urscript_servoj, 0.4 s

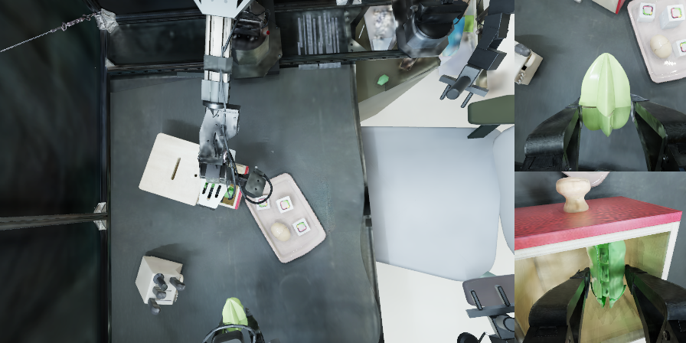R joints -13 12 21 -3 41 -79, 101 -53 61, 8 25 -97, 34 90 26, 32. L joints 11 -44 49 3 49 -5, 57 223 204, 14 -56 -82, -97 -24 0, 43. Camera -1 -1 810, -1 -12 -99, -100 7 0
servoj([-0.2259, 0.2168, 0.3677, -0.0456, 0.7102, -1.3832]) # right
rq_move(136) # right
servoj([0.1885, -0.7602, 0.8630, 0.0585, 0.8506, -0.0926]) # left
rq_move(98) # left

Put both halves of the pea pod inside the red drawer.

servoj([-0.2056, 0.2622, 0.3950, -0.1308, 0.6476, -1.3279]) # right
rq_move(92) # right
rq_move(136) # left
